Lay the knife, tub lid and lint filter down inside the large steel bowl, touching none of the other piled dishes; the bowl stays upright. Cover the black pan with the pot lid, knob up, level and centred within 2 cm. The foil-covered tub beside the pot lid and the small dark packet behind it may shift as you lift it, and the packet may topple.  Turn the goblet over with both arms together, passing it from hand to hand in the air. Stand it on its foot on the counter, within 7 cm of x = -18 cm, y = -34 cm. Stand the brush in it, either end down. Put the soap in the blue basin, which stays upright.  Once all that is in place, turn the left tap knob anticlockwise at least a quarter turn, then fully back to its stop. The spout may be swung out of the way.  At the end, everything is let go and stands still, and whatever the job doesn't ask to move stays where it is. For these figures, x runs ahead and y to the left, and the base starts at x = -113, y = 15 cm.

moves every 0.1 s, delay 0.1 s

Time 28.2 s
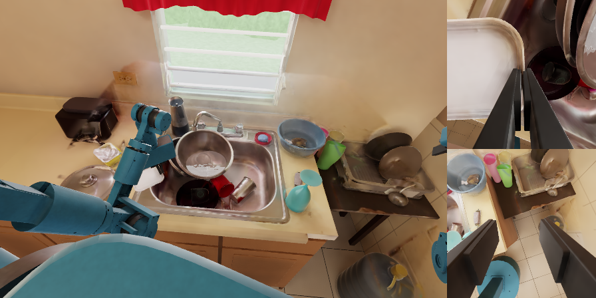C545 R648599346514586549593506463040e634601276 L444673387501600509590495543002e430643322 E522545

L517495515503533502499
L518495515503532501499
L520495516503532501499
L521495517503532502499
L534498520504530501499
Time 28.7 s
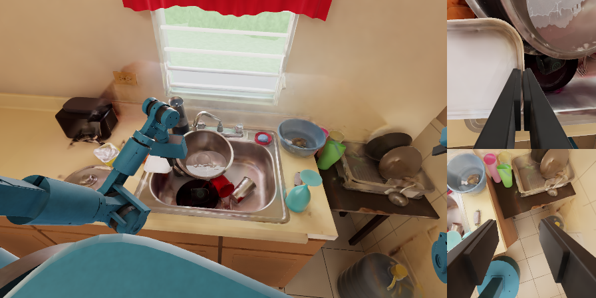C545 R648599346514586549593506463040e634601276 L455671395505599513598497480001e424638330 E522545

L547501524505528500499
L554504524505518499499
L559507523504508499499
L559511521503503498499
L556513520503501498499
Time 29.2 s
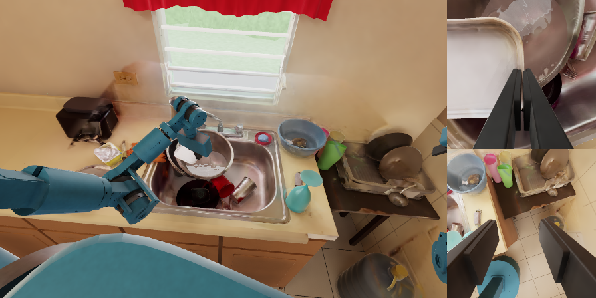C545 R648599346514586549593506463039e634601276 L483674408512598518585500447001e431629339 E522545

L540524519
L524534518501500499499
L510536514
L501535511
L499528506
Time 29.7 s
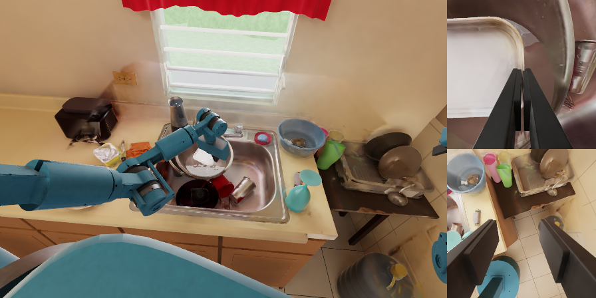C545 R648599346514586549593506463039e634601276 L498690418514597521585500447001e442622341 E522545

L499521501
L500510499500500500525e496500502
L500502499500500500525e495500503
L499500501501501501514
hold
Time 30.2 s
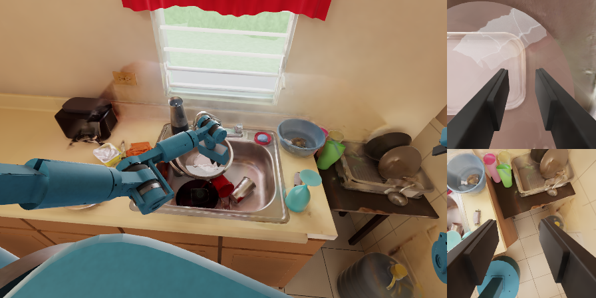C545 R648599346514586549593506463039e634601276 L498697419514597521584500446025e442621342 E522545

hold
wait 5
L500490498
L501480496
L504466488
L505453479
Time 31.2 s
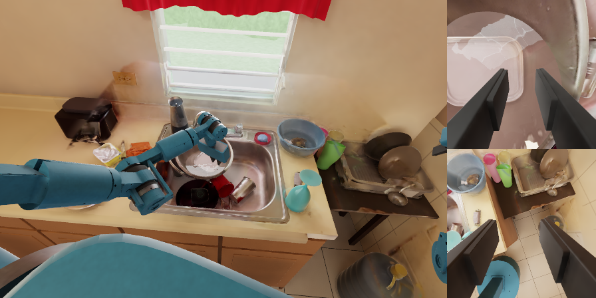C545 R648599346514586549593506463039e634601276 L498690417513597522584501446025e441622342 E522545

L491454476499497499500
L477459475499493499500
L458475483499490500500
L445488490498488500500e467516495
L440492493498486500500e465514495
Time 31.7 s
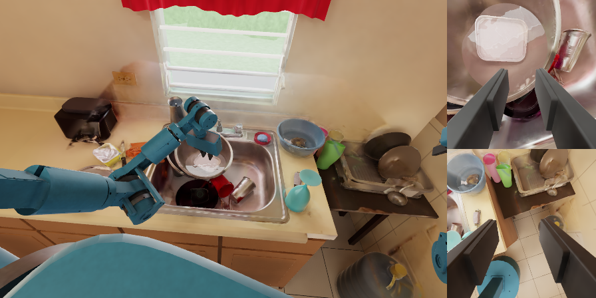C545 R648599346514586549593506463039e634601276 L485670405511597521590499456025e434629338 E522545

L438493495498486500500
L439494495498487500500
L438495495498487500500
L438496496498485500500
L439497498498484500500
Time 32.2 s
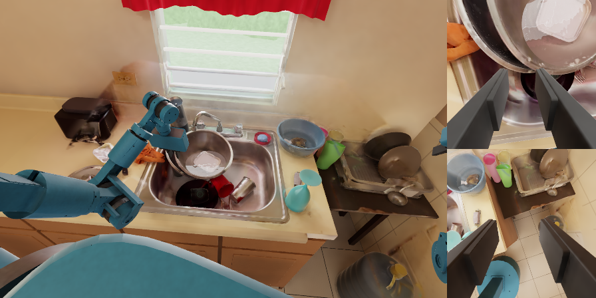C545 R648599346514586549593506463039e634601276 L451667402505598519598498482025e416635335 E522545

L439499500498484500500
L437501502498483501500
L438503504497481501506
L439505506497481500506
L441505507497482500505
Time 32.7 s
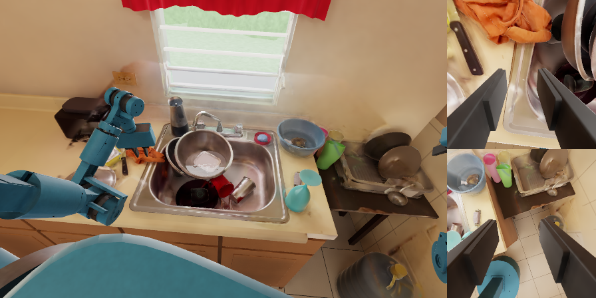C545 R648599346514586549593506463039e634601276 L418668403499599515599498515030e402636333 E522545

L444505507497482501500
L460504504498487500500
L474503503499492500500
L488501502500496500500
L497500500
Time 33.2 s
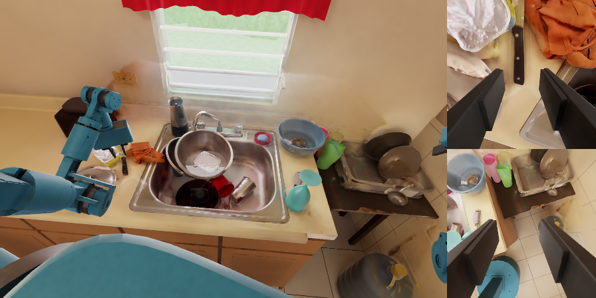C545 R648599346514586549593506463039e634601276 L395670405496599510592500539034e394634334 E522545

hold
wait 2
L499509501
L498519502501499501500
L497534503502498502500
L496545504502498502500
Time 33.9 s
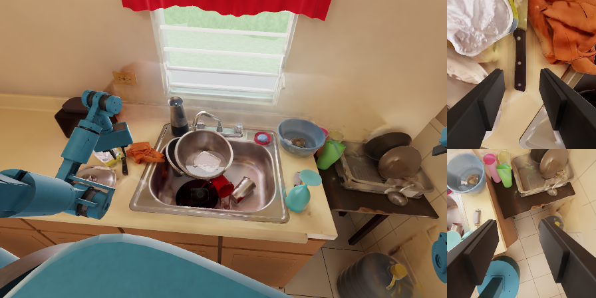C545 R648599346514586549593506463039e634601276 L394676407495599513591499540034e393635332 E522545

L497538502
L498528501
L499519501
L499513500
L500506501
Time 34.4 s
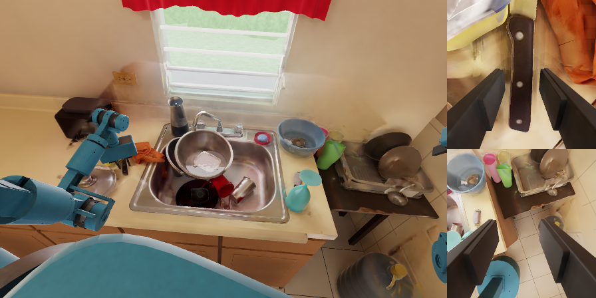C545 R648599346514586549593506463039e634601276 L393692408494599514591500542034e393639327 E522545

hold
L500500500500500500465
L500500500500500500465
L500500499500500500477
L500500500500500500477
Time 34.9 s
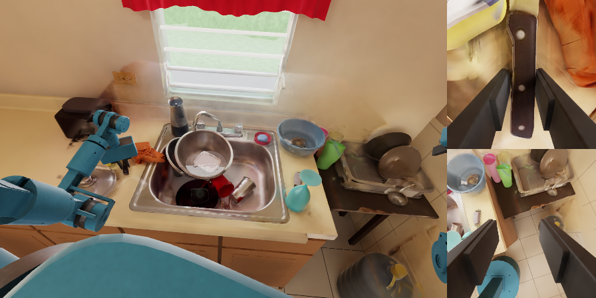C545 R648599346514586549593506463039e634601276 L393693408494599513591500542023e393639327 E522545

L500500500500500500477
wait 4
L503490502
L507480503
L512463500
L515449496
L532454495501507499490
L549464495502513499490
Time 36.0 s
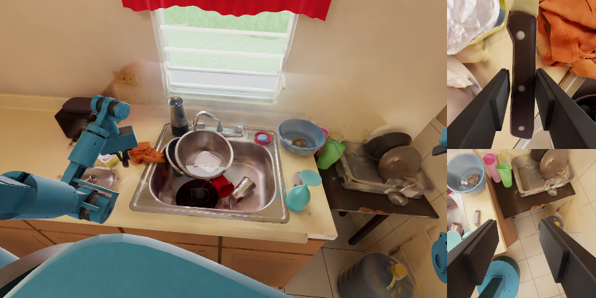C545 R648599346514586549593506463039e634601276 L400676407494599513592500540023e397637331 E522545

L559483495502518500490
L565498497502521500490
L566502496501521500490
L565502496501521500490
L565502497501521500490
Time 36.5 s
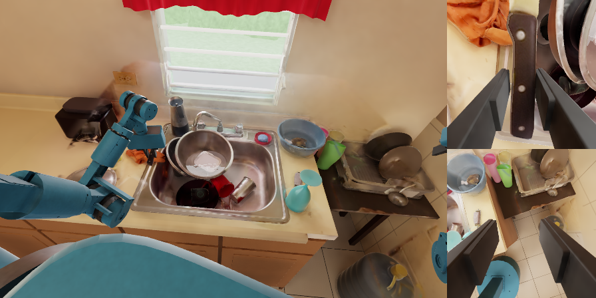C545 R648599346514586549593506463039e634601276 L433670405499599517600500505023e410636334 E522545

L565502496502521500490
L565506500504520499490
L565509505506518499490
L555518516512511497490
L545527527517505494490
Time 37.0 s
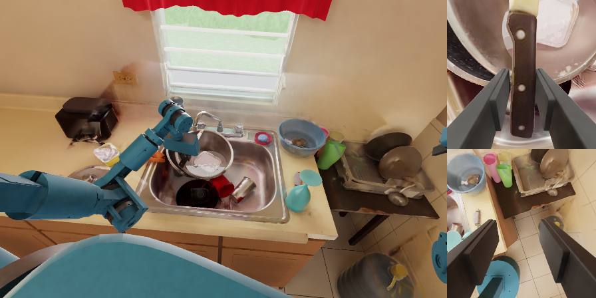C545 R648599346514586549593506463039e634601276 L469674407508596526595500469023e422636334 E522545

L529533526514502495490
L518534525512501496490
L510530521508500498490
L506527517505500499490
L504520512503500499490
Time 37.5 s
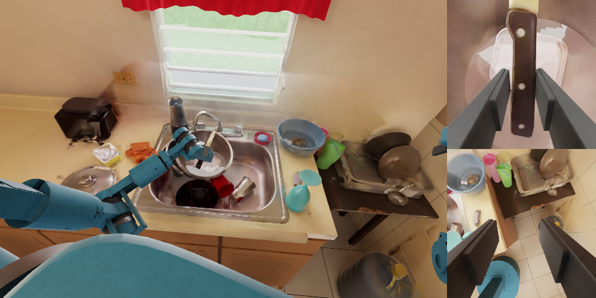C545 R648599346514586549593506463039e634601276 L482690421517587547594501466023e423641328 E522545

L502516506
L501508503500500500515
L500501500500500500515
L500500500500500500510
hold
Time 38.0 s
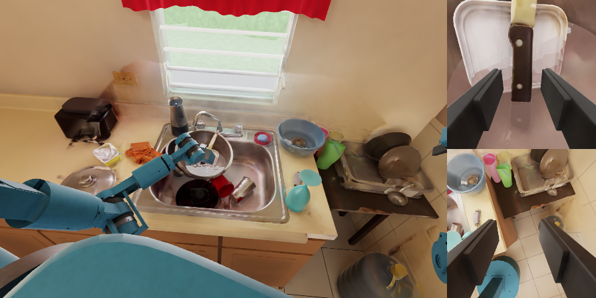C545 R648599346514586549593506463039e634601276 L483696424517586548594501466037e424641328 E522545

hold
hold
hold
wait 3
L500490498
L501480497
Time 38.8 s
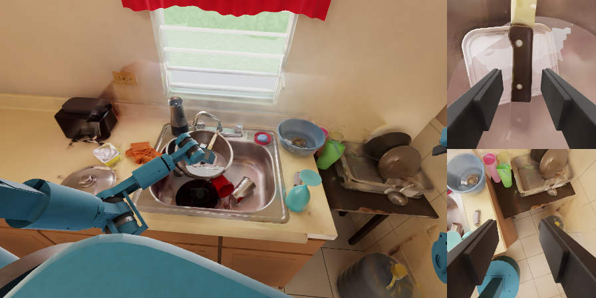C545 R648599346514586549593506463039e634601276 L483695424517586548594501466037e424641328 E522545

L504465488
L506454479
L517455471503504497500
L526458466504508494500
L536468465506513491500
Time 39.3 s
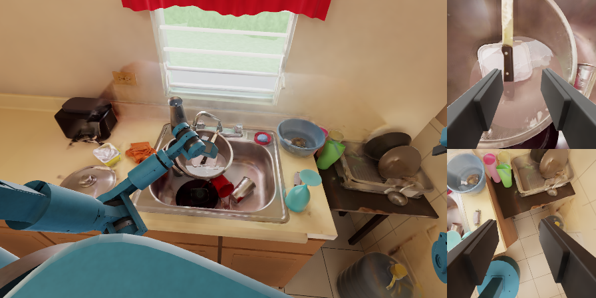C545 R648599346514586549593506463039e634601276 L488674413521584550593499462037e424643325 E522545

L545475466509517488500
L547482465509518488505
L548484465510519488505
L549485465510520487500
L548488464510520487500
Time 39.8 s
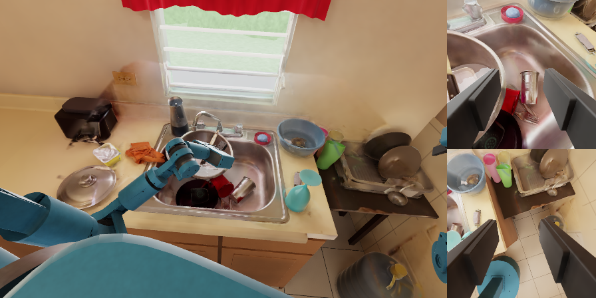C545 R648599346514586549593506463039e634601276 L514661394556566550573489432042e421649316 E522545

L548491464510519488500
L549494464509519488500
L549497464510520487500
L548500465510520487500
L546501467509519488500
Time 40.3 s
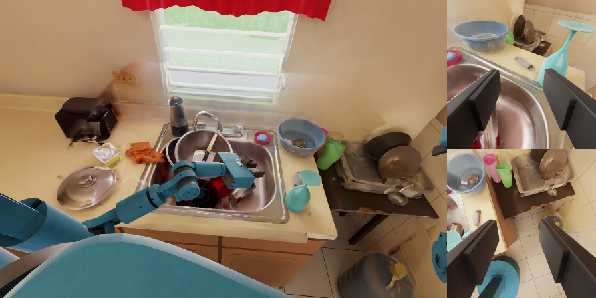C545 R648599346514586549593506463039e634601276 L542656374587538532538492408042e415651313 E522545

L544500469509518489500
L532501477507513493500
L520502486504508496500
L510500493502504497500
hold
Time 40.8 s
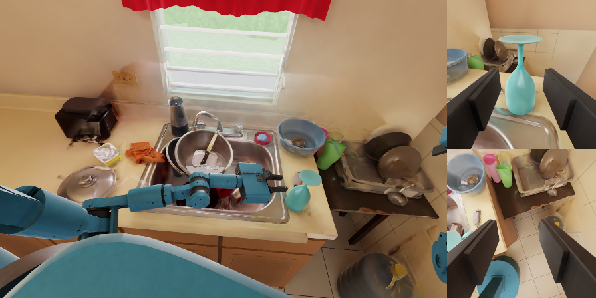C545 R648599346514586549593506463039e634601276 L560656362597521513513499401042e415645325 E522545

hold
hold
L508501502
L516501503
L529502505
L539504507
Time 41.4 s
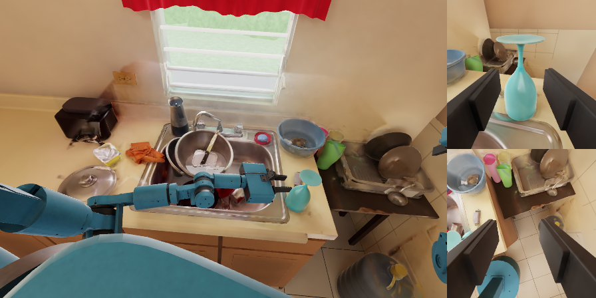C545 R648599346514586549593506463039e634601276 L565657363597521513513499401042e420643326 E522545

L536504506
L532504503
L524503502e525492501
L517501502
L508499501500500500460
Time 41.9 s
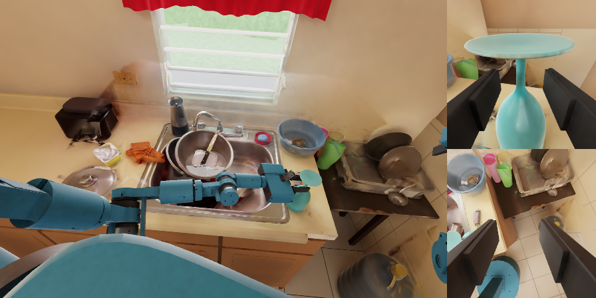C545 R648599346514586549593506463039e634601276 L580660365597520512513500401042e435638329 E522545

L501499500500500500460
L500500499500500500471
L500500500500500500487
L501500500500500500491
L501499500500500500491
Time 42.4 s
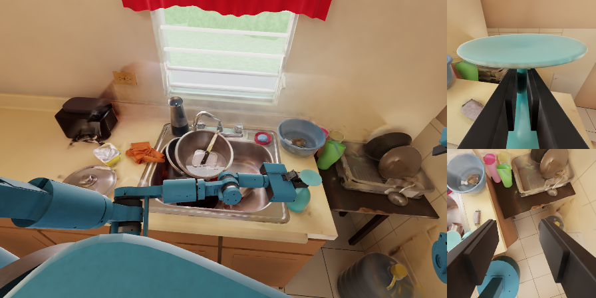C545 R648599346514586549593506463039e634601276 L582660365597521513513500401009e438637329 E522545

L500499500500500500491
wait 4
L500491500
L500483500
L500469502497499499491
Re511498495 L500458503494499499491
Re511498494 L500471509483497497491
Re511498494 L500487515473494496491
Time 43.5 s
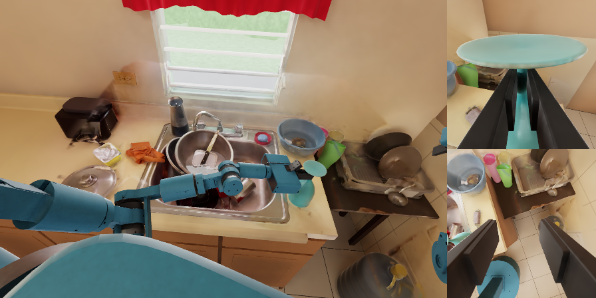C545 R648599346514586549593506463039e634601276 L582648366597521512513495401009e439638327 E522545

Re511498494 L500494516471494496491e508496500
Re511498494 L500495516470494495491
R494506501504499502500e511510488 L500497517470494496491
R487512502509498503500e511523481 L500497516471494496491
R480521501514497504500 L500496516471494496491
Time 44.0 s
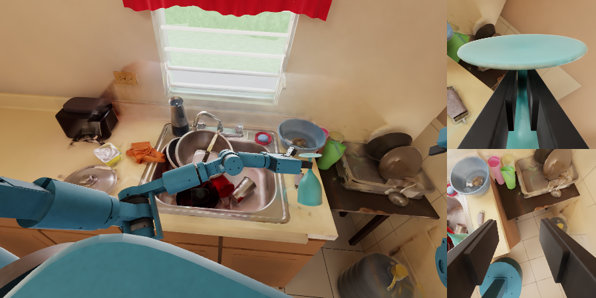C545 R646600346511584554593510464039e635605272 L582644375597520511521437425009e443635328 E522545

R472528501518496506500 L500496516470495496491e504489510
R466535501521495507500 L500496516470495496491e503488512
R462539501523494508500e479573434 L500497517471494497491
R460542499523494508500e476569421 L500497516471494496491
R462543498523495507500 L500496516471494496491
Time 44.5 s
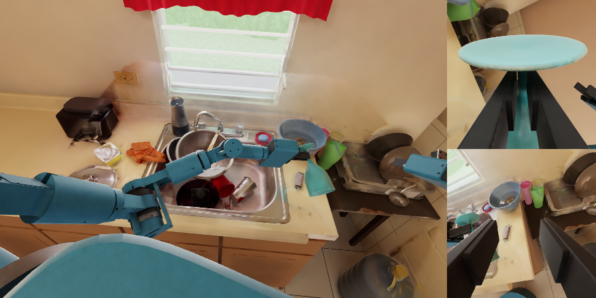C545 R628615349496555583593533482039e627636247 L582643384598519511521405476009e446631331 E522545

R461543499523494508500 L500496515473495497491e504488510
R460543498522494509500e468532418 L500497514476495497491e502488512
R465540498519495508495e486517430 L500498512481496497491
R470539497517496506495 L500499508485497498491
R478527499513497505500 L500498504492498499491
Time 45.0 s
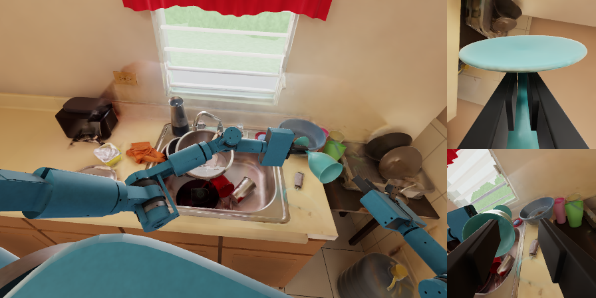C545 R608633349482511598587547511036e611656209 L582642391598518511515404523009e449626335 E522545

R485521499508498503500e519496483
R493510499504499501500 Le496496507
R497505499 Le496495507
hold
hold
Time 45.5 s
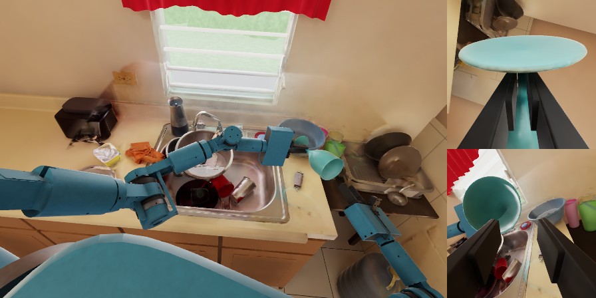C545 R602641349479500598585549518035e616656200 L582641391598517511514405528009e448625336 E522545

hold
hold
R501496511
R502491521
R498491531
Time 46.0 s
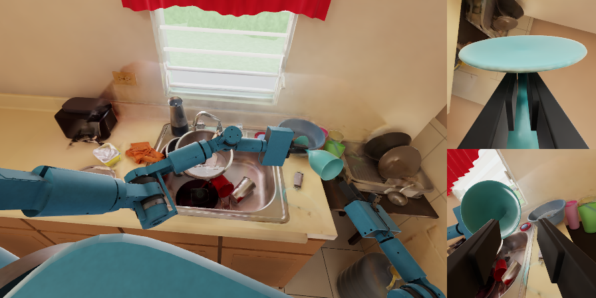C545 R602639352479499598585549519035e616656203 L582642391598517511514405527009e448625336 E522545

R494495538e505493538
R493498530e506493529
R494502518
R497502509499500500465
R499500502499500500465
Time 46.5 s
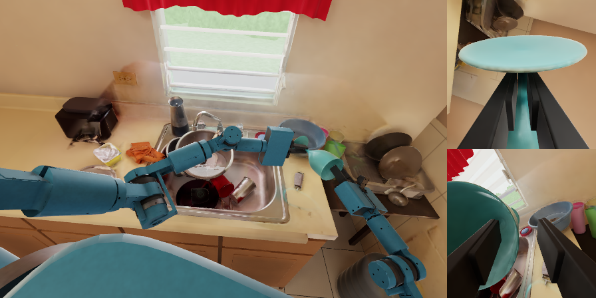C545 R600639366479500598585549518028e616654217 L582641391598517511514405527009e448625336 E522545

R500499500500500500479
R500499500500500500494
R500500500500500500495
R500500500500500500495
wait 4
L500500500500500500536
L500500500500500500536
L500500500500500500526
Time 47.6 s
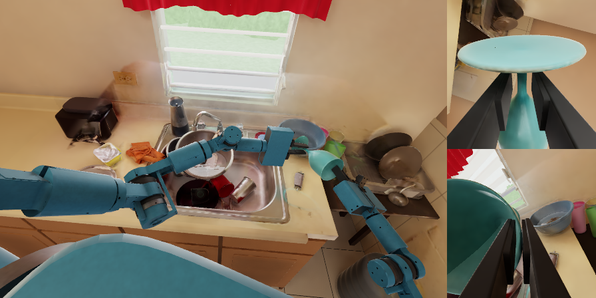C545 R600639366479501598585549518006e616654217 L582641391598517511514405527026e448625336 E522545

L500500500500500500510
hold
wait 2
L490498499
L479497498
L462493496
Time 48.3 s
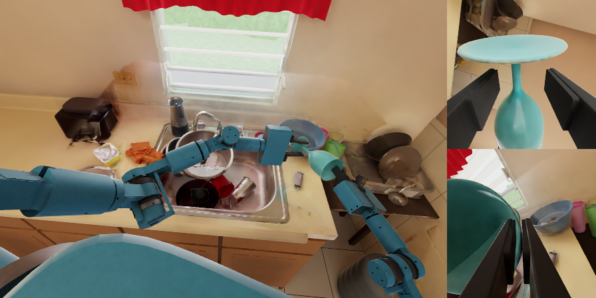C545 R600639366479501598585549518006e616654217 L579640391598517511513405528044e444627337 E522545

Re508497500 L448488494
R500501499495501499495e505498502 L458471493
R500503498489502497495 L474452493
R498499496482504496495 L486444493
R499500495475506495495 L493444494
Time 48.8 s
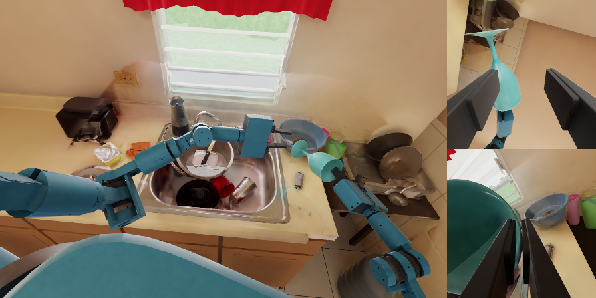C545 R600641365482515597587549509006e617652221 L560624387598517511514405528044e425632339 E522545

R499496495473506495495 L496457495
R500495496473506495495 L497472497
R502497498474507494495 L499487499
R502500498473508493495 L500496500
R502502498473508494495
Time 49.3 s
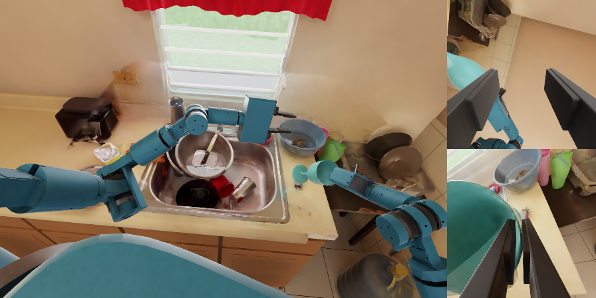C545 R599644361495567574590535475005e616641247 L559607385598517511513405527044e426628342 E522545

R503505498473508494495
R504509499474508494495
R505512499475509493495
R505508500482508494495
R505503502489506496495
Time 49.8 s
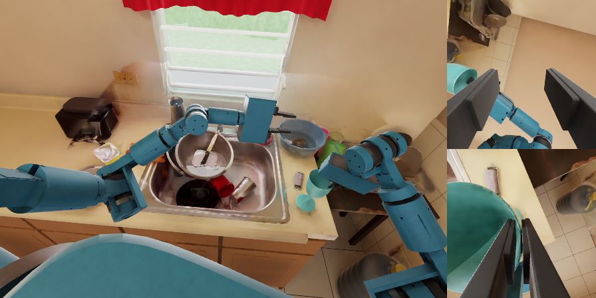C545 R598652357508595530589507454005e609620273 L559607385598517511513405527044e426628342 E522545

R506501503495504497495e502485509
R507497504501503498495e506494502
R510497503502503498495
R508498503502503498495
R508499504502504498495
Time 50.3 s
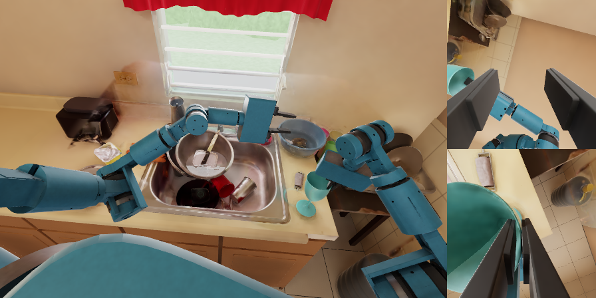C545 R597653356510597521588501453005e607614277 L559607385598517511513405527044e426628342 E522545

R507499504501504498495
R504499502
R503499501
R502499501
hold
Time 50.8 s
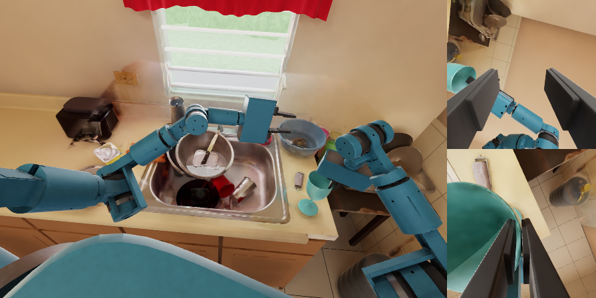C545 R599652357512597522587501450005e608614277 L559607385598517511513405527044e426628342 E522545

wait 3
R500508501502500500495
R499516502503500501495
R500515500
R500510500
R500505500500500500525
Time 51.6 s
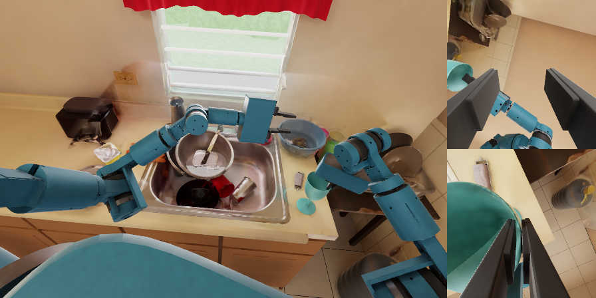C545 R599656358512596525587503450005e608617275 L559607385598517511514405527044e426628342 E522545

R500505499500500500525e506500498
R500502499500500500515e506499499
hold
hold
hold
